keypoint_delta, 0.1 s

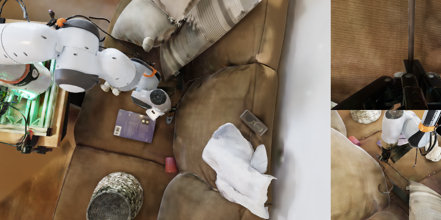R 2 1219 180, 11 99 -3, 99 -11 -5, 6. Camera 1406, 0 99 15, 100 0 0

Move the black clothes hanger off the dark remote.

R476481455503499503490501504
